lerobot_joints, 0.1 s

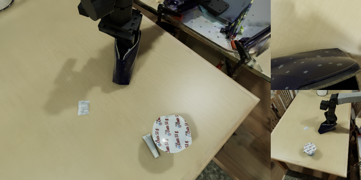R joints 1 126 109 -73 8 61, 409 21 99, 3 -14 -99, -87 -49 5, 39. Camera 656 320 542, -28 -34 -90, -75 66 -2
{"j1.pos": 0.9, "j2.pos": 125.6, "j3.pos": 109.5, "j4.pos": -72.7, "j5.pos": 7.9, "j6.pos": 61.0, "grip.pos": 53}

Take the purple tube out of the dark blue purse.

{"j1.pos": 1.0, "j2.pos": 124.5, "j3.pos": 106.0, "j4.pos": -67.1, "j5.pos": 8.0, "j6.pos": 61.2, "grip.pos": 53}
